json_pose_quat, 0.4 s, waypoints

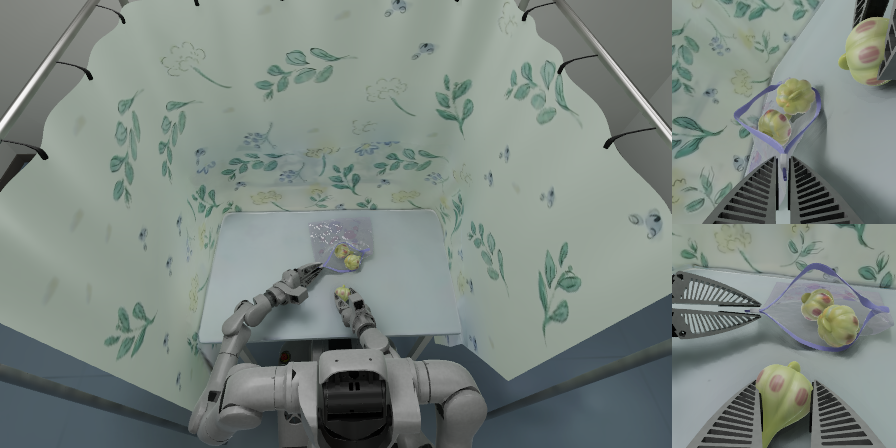R 412 -19 29, 80 25 -55, 30 -95 -1, 52. L 521 73 50, 66 -69 -29, -51 -13 -85, 11. Camera -156 47 1321, 57 -3 -82, -4 -100 1
{"right": {"position": [0.412, -0.019, 0.029], "rotation": [0.075, -0.870, -0.132, -0.470], "gripper": 0.052}, "left": {"position": [0.521, 0.073, 0.050], "rotation": [0.083, -0.468, 0.654, -0.589], "gripper": 0.011}}

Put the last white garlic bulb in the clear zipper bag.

{"right": {"position": [0.431, -0.028, 0.095], "rotation": [0.076, -0.864, -0.138, -0.478], "gripper": 0.036}, "left": {"rotation": [0.083, -0.468, 0.654, -0.588], "gripper": 0.000}}
